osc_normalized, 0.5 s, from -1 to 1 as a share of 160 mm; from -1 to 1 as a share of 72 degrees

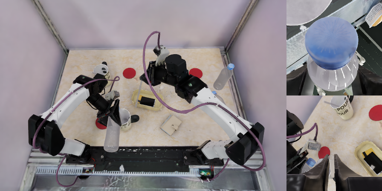R 296 -3 324, 56 75 -35, 57 -66 -49, 9. L 116 126 199, -37 -60 -71, 8 -78 62, 53. Camera -150 -35 966, 48 4 -88, 2 -100 -4

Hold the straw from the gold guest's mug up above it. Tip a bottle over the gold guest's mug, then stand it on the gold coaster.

[-0.004, 0.005, 0.005, -0.004, 0.002, -0.001, 1.00, -0.027, -0.025, -0.019, 0.002, 0.012, -0.010, 0.08]
